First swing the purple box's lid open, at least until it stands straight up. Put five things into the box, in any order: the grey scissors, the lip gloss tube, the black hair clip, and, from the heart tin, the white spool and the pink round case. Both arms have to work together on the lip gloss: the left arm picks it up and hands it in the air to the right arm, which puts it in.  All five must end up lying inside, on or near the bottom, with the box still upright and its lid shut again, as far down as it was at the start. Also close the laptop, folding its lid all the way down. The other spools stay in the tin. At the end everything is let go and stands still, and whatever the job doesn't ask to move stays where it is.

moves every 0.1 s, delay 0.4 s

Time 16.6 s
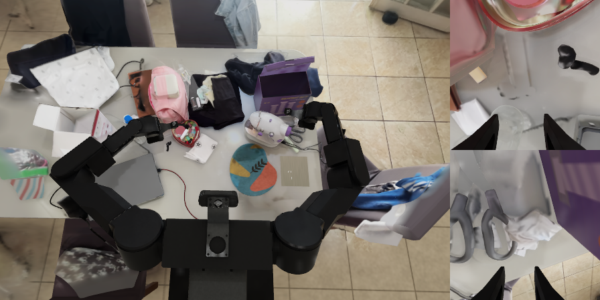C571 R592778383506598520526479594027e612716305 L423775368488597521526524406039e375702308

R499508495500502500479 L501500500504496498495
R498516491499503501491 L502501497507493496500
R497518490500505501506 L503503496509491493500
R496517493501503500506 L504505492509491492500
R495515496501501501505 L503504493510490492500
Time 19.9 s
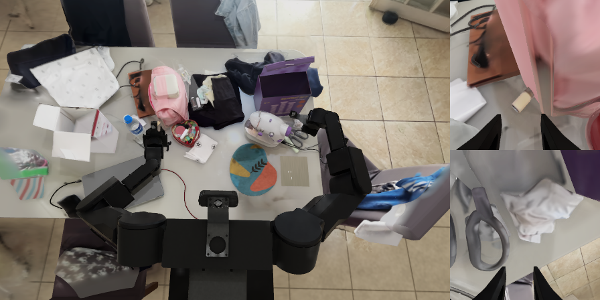C571 R598783377510598518544479588025e615720298 L423778378487546588599516506034e380737284

L502509497
L503509497
L502507497
L500503499
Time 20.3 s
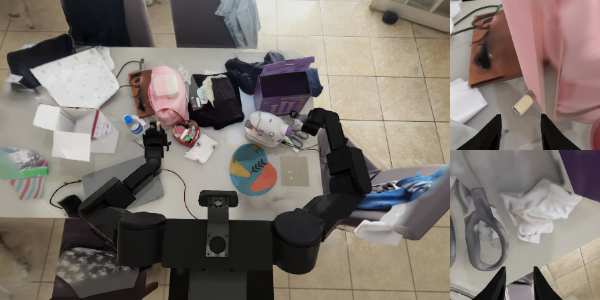C571 R598783378510598518544479588025e615720298 L422778379486545588599514508034e381738284

hold
hold
hold
hold
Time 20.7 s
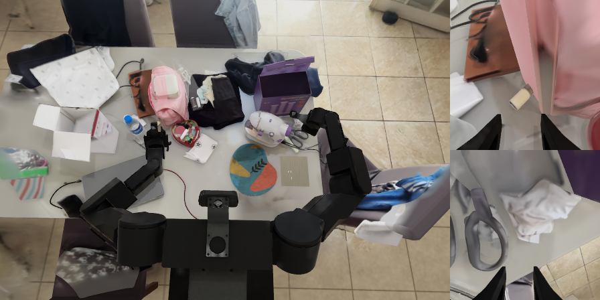C571 R598782378510598518544479587025e615720298 L423781378486546588599513508034e382739284

R499502497500503500500 L500501503
R498504495500506500500 L499502507
R494511491499506501500 L497503515501501499500
R491518487499505501500 L495503521
R491517488498503501500 L493499519
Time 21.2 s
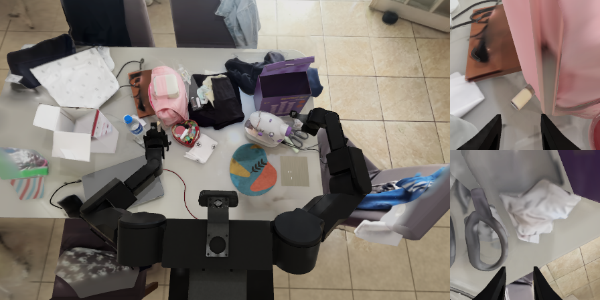C571 R599782378510598518545479587025e615720298 L422781378486546588599514509034e382740284

R492515491 L495498517502500499500
R494513496 L498501515
R497515495 L496501513
R498515493 L497500511
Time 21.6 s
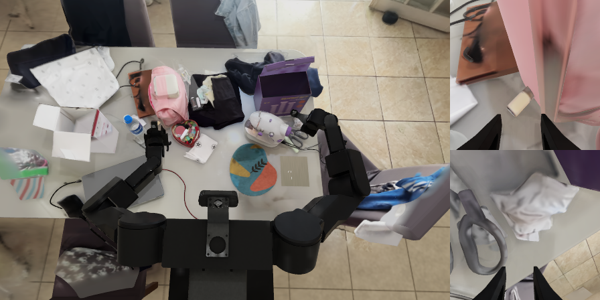C571 R599785377512598518553479582025e615722297 L422784382487546588599513507034e383740285

R500515492 L498500509
R501514492 L499501507
R500512492 L500501506
R500511492 L500501506
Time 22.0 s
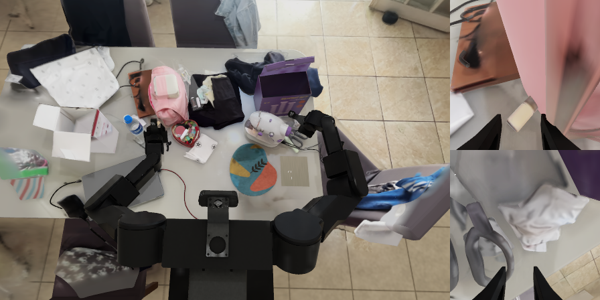C571 R597786377511598519553478582025e614724297 L421786386488546588599513507034e385741286

R500510492 L500500506
R500510492 L500499505
R500510492 L500498505
R499508493 L501497505
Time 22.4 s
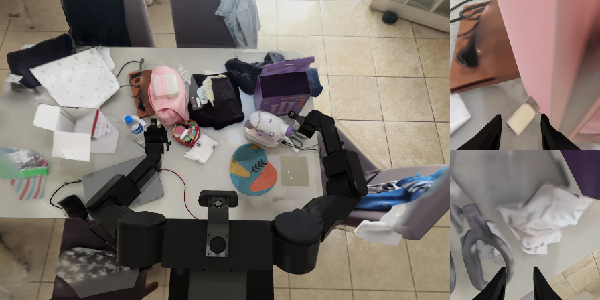C571 R597788377511598519553478582025e614724297 L421788387488545588599513507034e385741287

R499504496 L501496504
R499502498 L501495504
L501495504
L501496504
